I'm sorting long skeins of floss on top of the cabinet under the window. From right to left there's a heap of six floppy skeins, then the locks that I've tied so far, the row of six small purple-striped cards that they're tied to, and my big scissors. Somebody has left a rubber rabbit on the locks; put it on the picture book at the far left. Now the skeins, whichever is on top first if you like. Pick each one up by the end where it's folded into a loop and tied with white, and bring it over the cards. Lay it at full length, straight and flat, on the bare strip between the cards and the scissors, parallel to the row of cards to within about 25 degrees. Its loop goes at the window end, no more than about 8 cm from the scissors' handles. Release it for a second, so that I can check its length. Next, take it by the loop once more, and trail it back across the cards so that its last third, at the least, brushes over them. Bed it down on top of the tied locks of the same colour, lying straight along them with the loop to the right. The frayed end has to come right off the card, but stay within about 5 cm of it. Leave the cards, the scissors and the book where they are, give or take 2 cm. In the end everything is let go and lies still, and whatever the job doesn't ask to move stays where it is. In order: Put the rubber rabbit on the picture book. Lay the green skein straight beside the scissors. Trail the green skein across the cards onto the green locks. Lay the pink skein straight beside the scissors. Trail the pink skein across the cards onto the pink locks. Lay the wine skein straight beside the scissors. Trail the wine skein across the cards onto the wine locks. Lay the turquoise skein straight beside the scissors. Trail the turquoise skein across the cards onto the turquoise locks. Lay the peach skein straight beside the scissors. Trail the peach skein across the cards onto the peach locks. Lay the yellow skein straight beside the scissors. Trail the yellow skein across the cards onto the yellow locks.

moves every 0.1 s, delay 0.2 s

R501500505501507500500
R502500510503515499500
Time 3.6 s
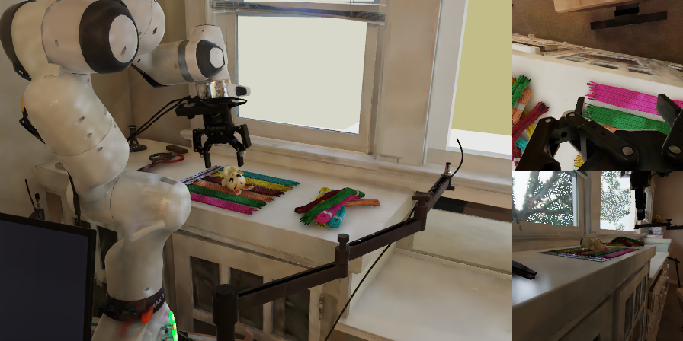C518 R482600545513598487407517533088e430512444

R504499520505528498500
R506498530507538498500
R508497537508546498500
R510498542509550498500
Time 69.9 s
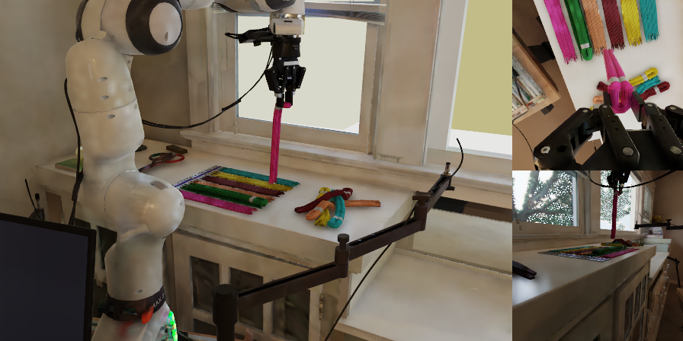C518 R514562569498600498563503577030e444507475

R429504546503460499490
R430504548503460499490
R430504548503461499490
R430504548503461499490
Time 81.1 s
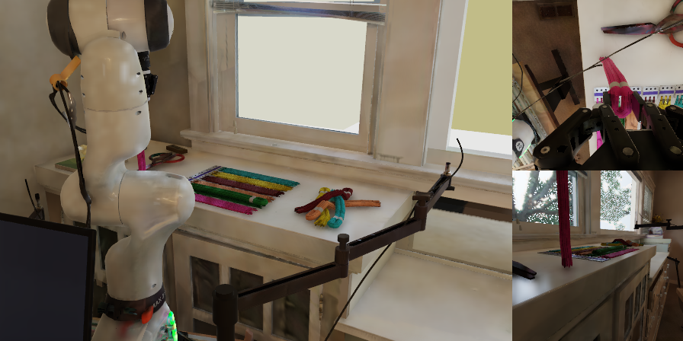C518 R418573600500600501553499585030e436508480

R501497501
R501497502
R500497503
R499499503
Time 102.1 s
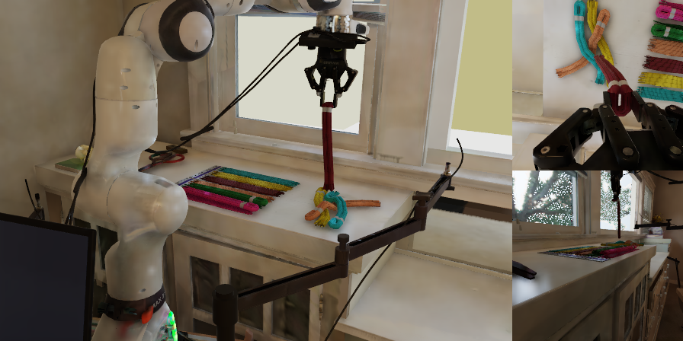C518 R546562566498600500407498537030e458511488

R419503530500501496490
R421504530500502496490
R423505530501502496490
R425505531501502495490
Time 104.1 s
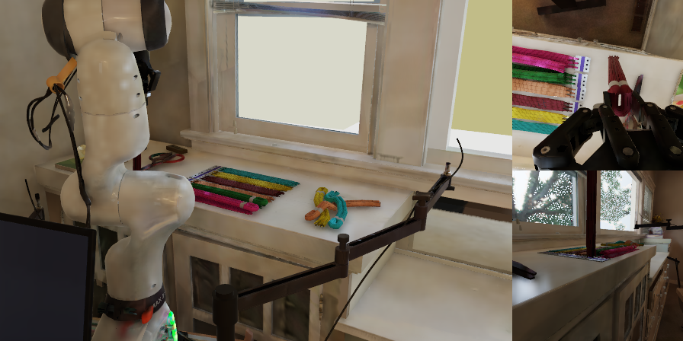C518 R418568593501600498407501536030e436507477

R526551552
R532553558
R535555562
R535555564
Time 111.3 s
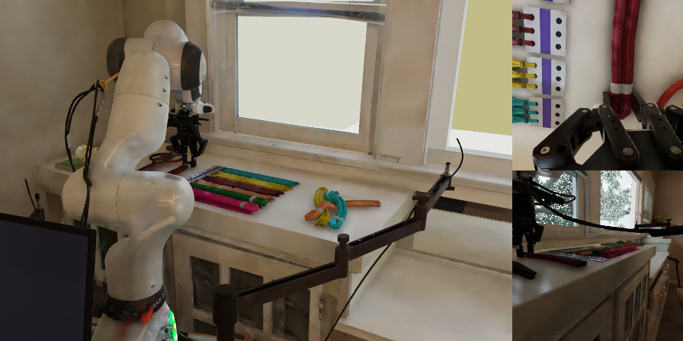C518 R445628644500600500408500539031e446531527

R500488500500501500490
R500475499500502500490
R498457495500516500490
R496442491499529500490
R494436486498541500490
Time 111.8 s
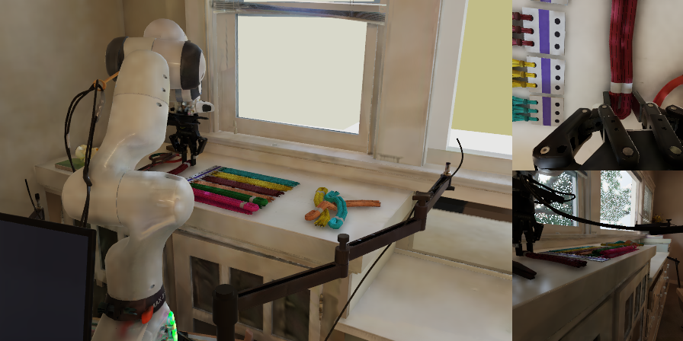C518 R445626644500600501409499542031e445530526

R493437484497547500490
R493441483497551500490
R494445483497552501490
R495447484498553501490
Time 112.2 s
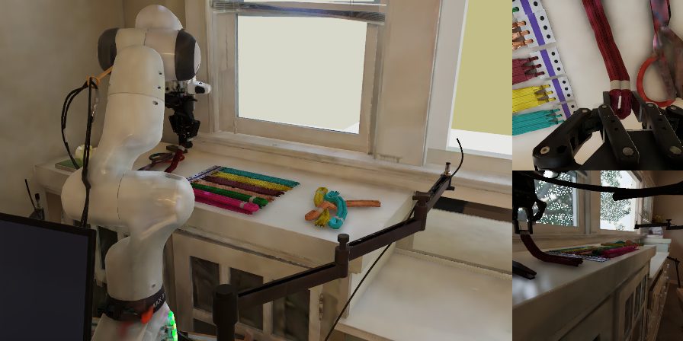C518 R442609641500600502433498574031e443525520

R495448484498553501490
R494447484497553501490
R493447483497553501490
R493448485497551501490
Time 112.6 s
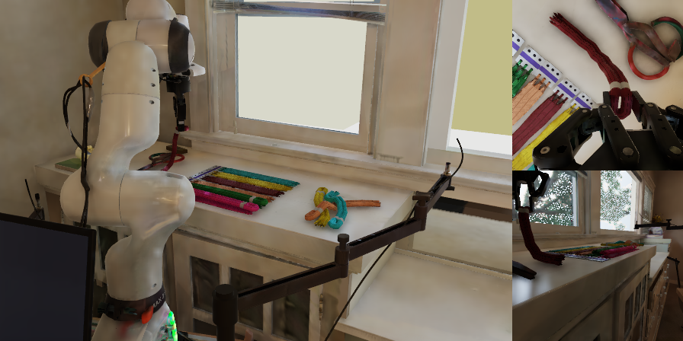C518 R440593637500600502481498598031e441521515

R494451486497549501490
R495459489497540500490
R496468491497532500490
R498480495498519500490
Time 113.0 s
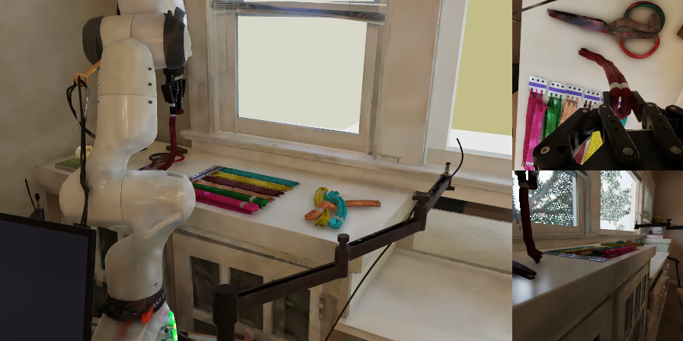C518 R438579632500600502532498595031e439518511

R500489498498510500490
R501495499497505500490
R502496499497502501490
R501496499497501501490
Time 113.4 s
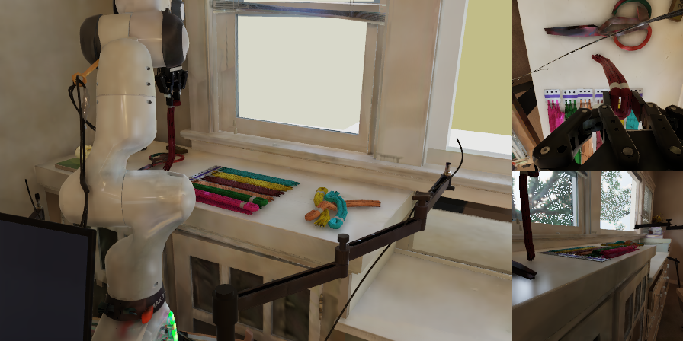C518 R437573631501600502551498586031e439518510

R501496500
R500497501
R499498503
R499500504
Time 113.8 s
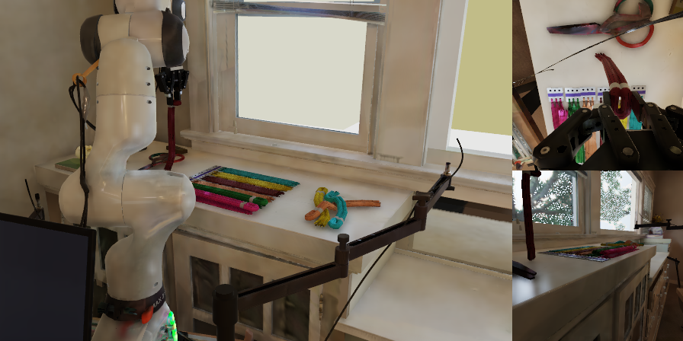C518 R437572630500600501553499585031e439518510

R500501504
R500501503
hold
hold
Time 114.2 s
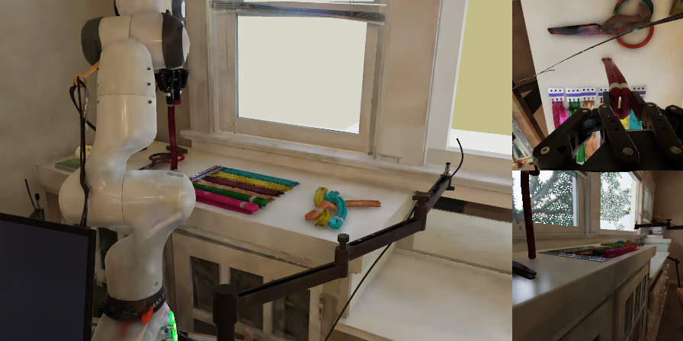C518 R437572631500600500553500585031e439519512

R501499498
R501499498
R501500498
R500500498
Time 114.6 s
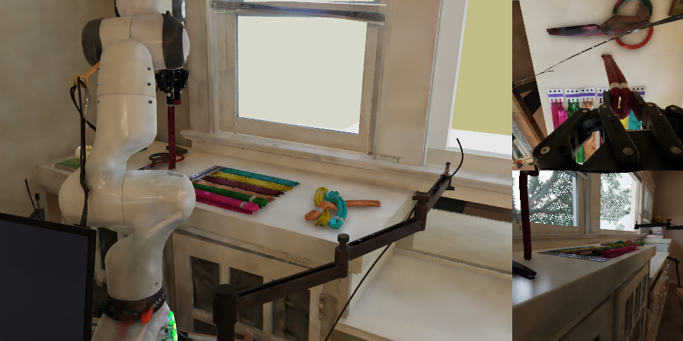C518 R437572631500600500553500585031e439519513

R500500498
R500500498
R500500498
R500500498
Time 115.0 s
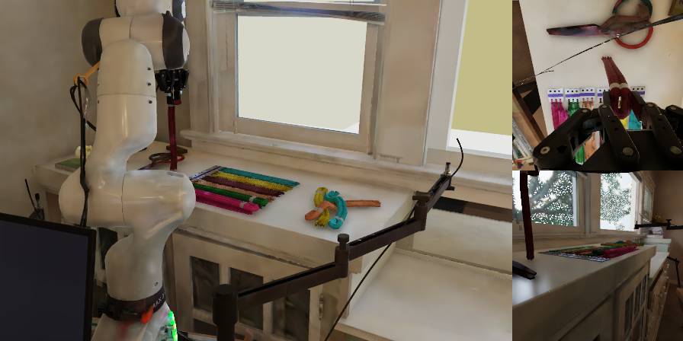C518 R437572631500600500553500585031e439519513

R500500498
R500500498
R500500498
R500500498
R500500498
R500500498
hold
R510504493
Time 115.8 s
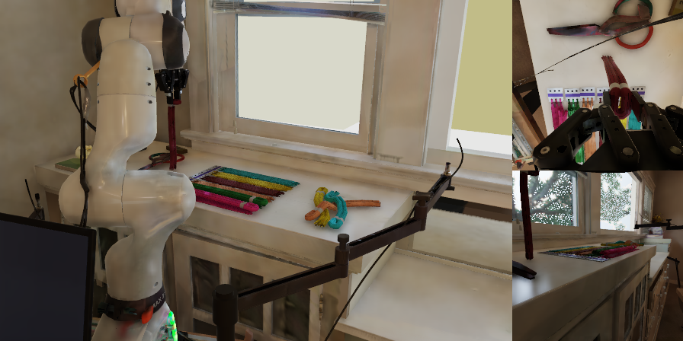C518 R437572631500600500552500585031e439519512

R520507487
R531514482
R537518480
R538522479
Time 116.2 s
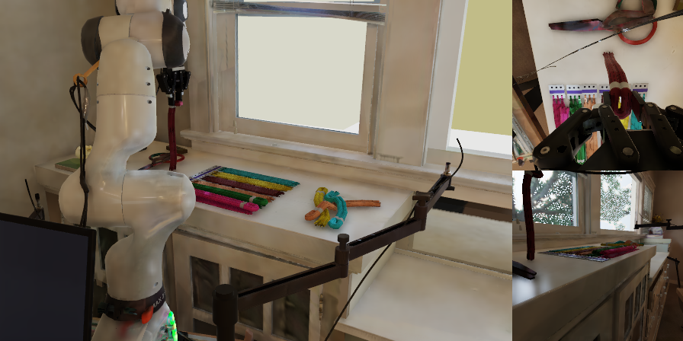C518 R440573628500600498552502585031e439518510

R535528480
R531531481
R529534482503500500490
R520526488503500500490
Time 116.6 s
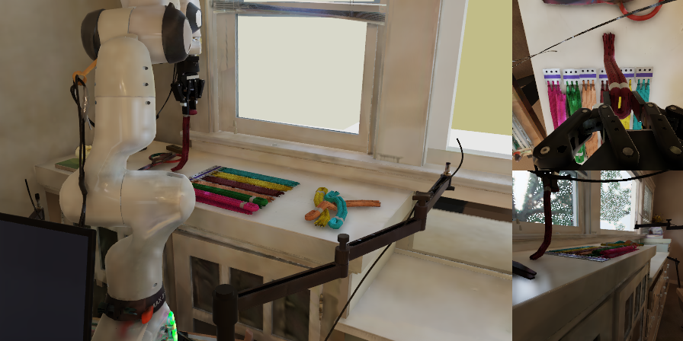C518 R451580622500600497553502585031e442515504

R520526488503500499490
R522526489503500499490
R526530487503499499490
R522523491503499499490
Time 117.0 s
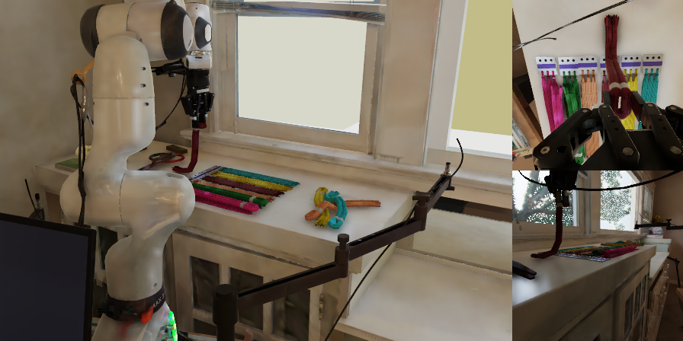C518 R458589616499600497553503585031e443513499

R524524491503499499490
R524525491504500499490
R528528489504500499490
R522521492503500499490
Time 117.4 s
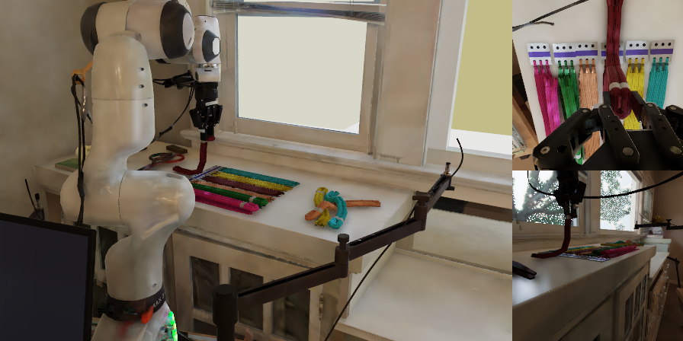C518 R465597612499600497553503585031e444512497

R524522491503499499490
R525522491503499499490
R529526489503499499490
R523519492503499499490
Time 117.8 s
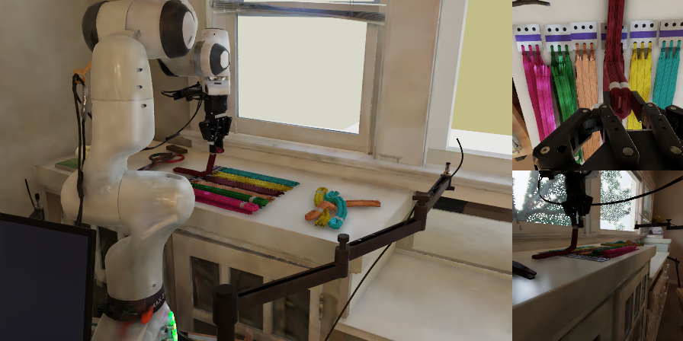C518 R472606607499600497553503585031e445511495

R526517491503499499490
R529516490503499499490
R534517487504499499490
R528512491503499499490
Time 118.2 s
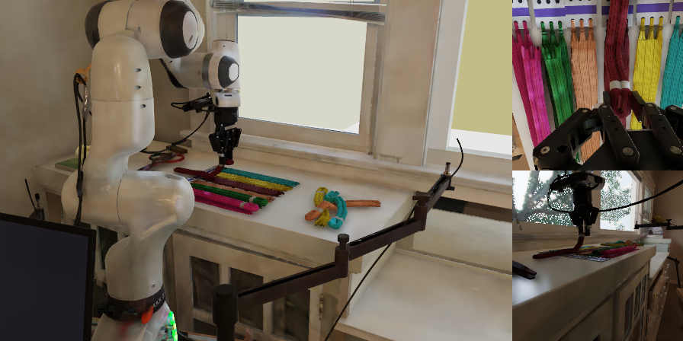C518 R480613602499600497553503585031e446511494

R529510489503500499490
R531508488503499499490
R536508486504499498490
R530505490503499498490
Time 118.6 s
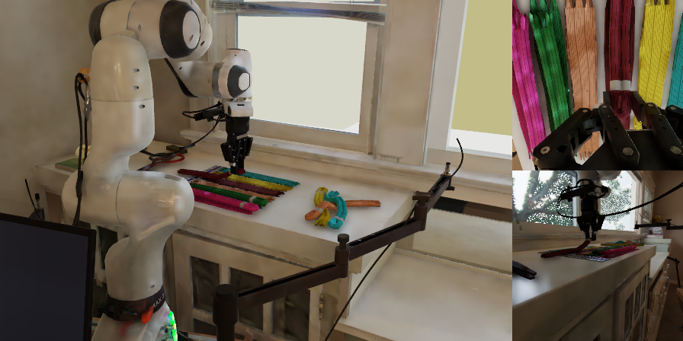C518 R489618596499600497553503585031e448511493

R532505489503499498490
R534505489503499498490
R538506486503499498490
R532504490503499498490
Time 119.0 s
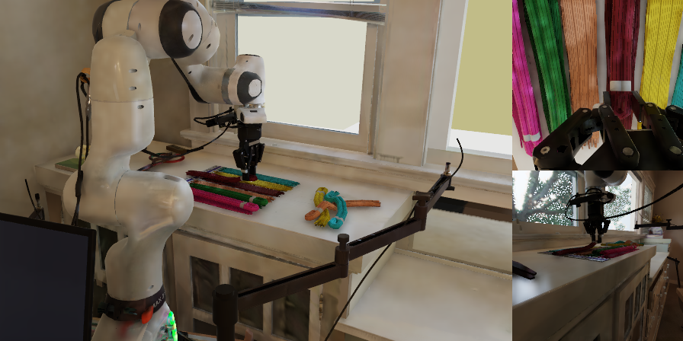C518 R498621590499600497553503585031e449511492

R530504492503499499490
R526503494503499499490
R525503496503499498490
R524503497502499498490
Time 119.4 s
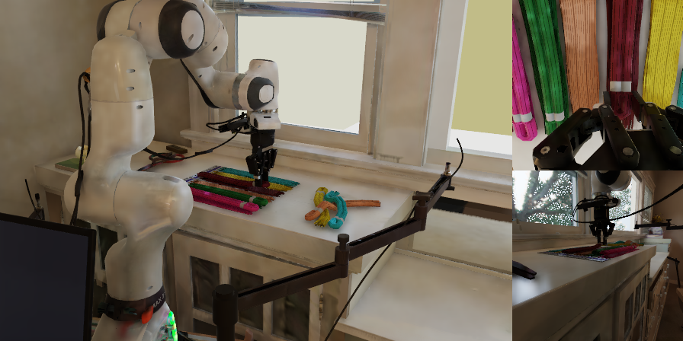C518 R506624585498600498553503585031e451511491

R520502500502499498490
R518502502502499498490
R517502504502499498490
R516502504502499498490
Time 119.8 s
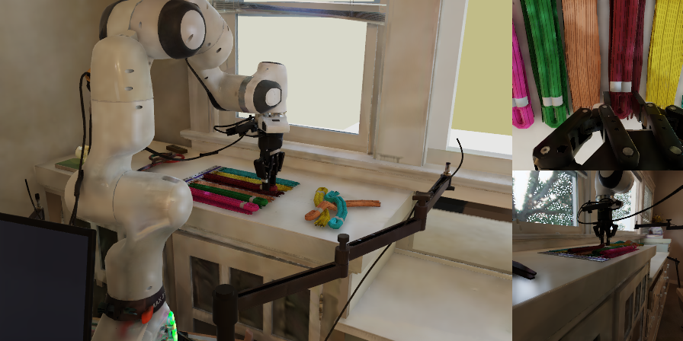C518 R511625581498600498553503585031e452511490

R516503505502499498490
R516503505502499498490
R517503505502499498490
R515503506502499497490
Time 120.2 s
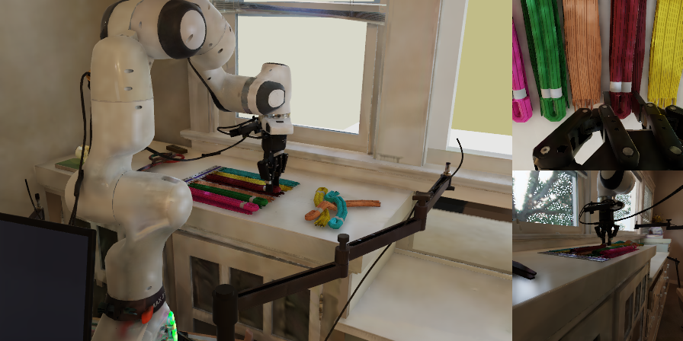C518 R514625579498600498553503585031e452511490

R513503508502500497490
R511502509501500497490
R510501509501499498514
R510501510501499498510
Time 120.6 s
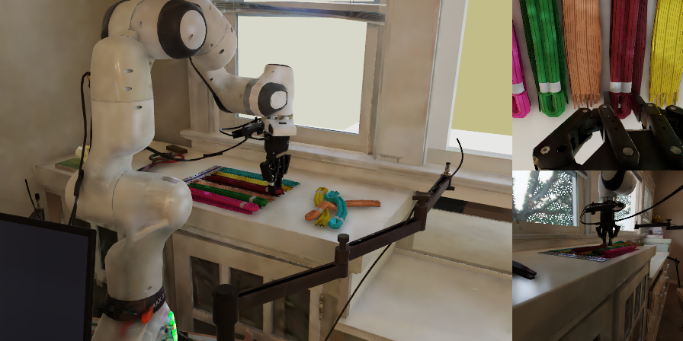C518 R515626578498600499553502585030e453511490

R510501510501499498510
R509501509501500498505
R508501508
R505500506
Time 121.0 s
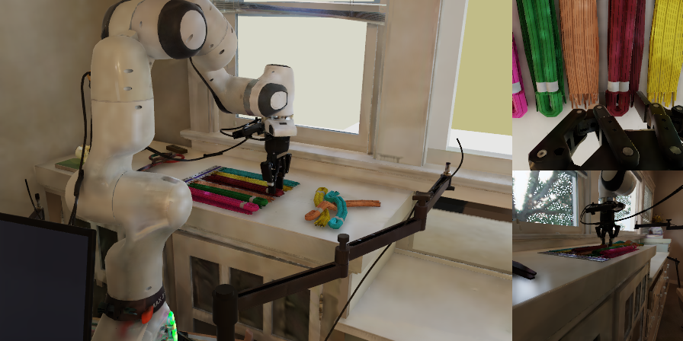C518 R516626579499600500553501585040e453511490

R503500504
R501499502
hold
hold
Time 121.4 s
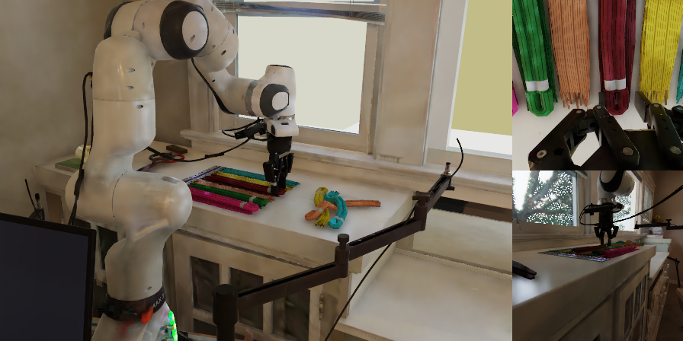C518 R518626581500600500553500585041e453511492

R498499499
R498499498
R498499498
R499499498
R499499498
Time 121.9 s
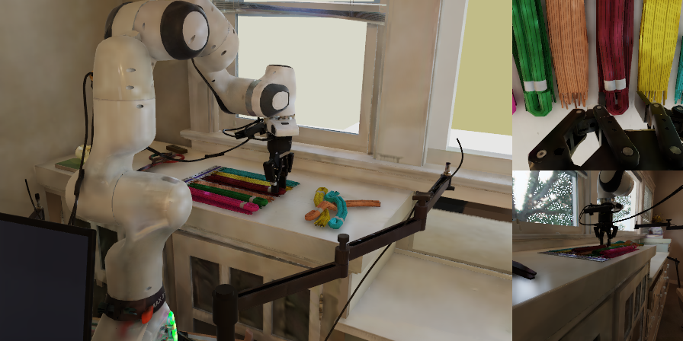C518 R518626581500600500553500585041e453511492

R499499498
R498499498
R498499498
R498499498
R498499498
R499499498
R499499498
R499499498
R499499498
R499488498
R499478498500502500500
R501459492500508500500
R504443487500515500500
R512448469499527499500
R518459452499538499500
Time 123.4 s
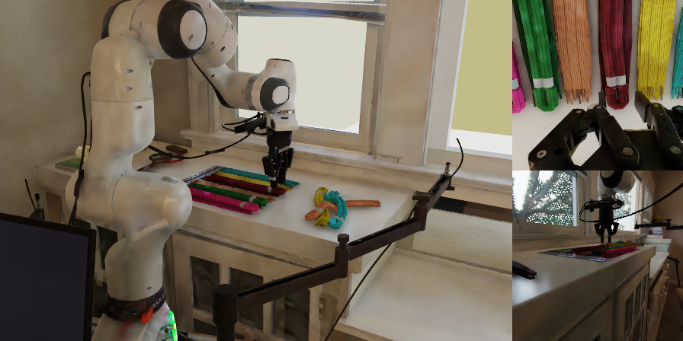C518 R518620580499600500556500583041e452510489

R523479438499545499500
R523495431499548500500
R521504428500549500500
R519507428500549500500
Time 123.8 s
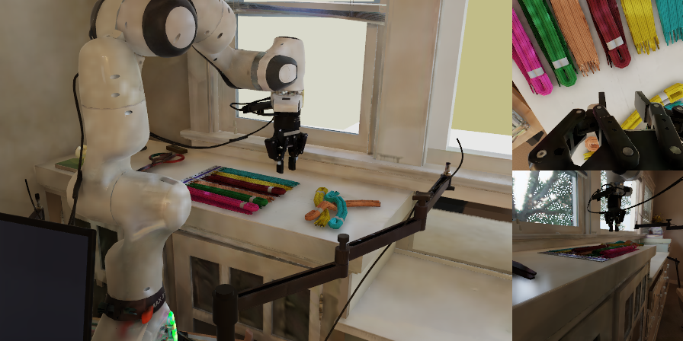C518 R523608567500600500581500558041e450508478

R518506430500549499500
R519505431501549499500
R520505433501549498500
R521505433501549498500
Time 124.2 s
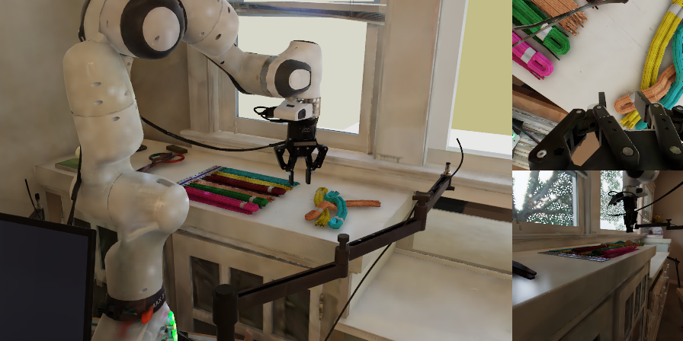C518 R531609545499600499599501513041e447507468

R520504438501546498500
R520504443502544498500
R516503456502536498500
R514503467501529498500
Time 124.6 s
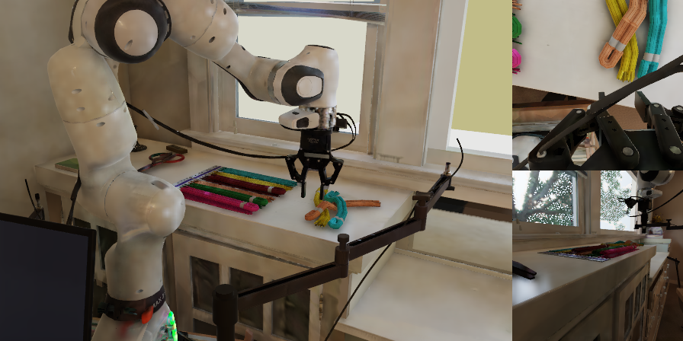C518 R536610523498600499594501465041e442507461

R510502483501518497500e494500501
R507502494501510497500e496500503
R505502501501505497500
R505502505501503497500
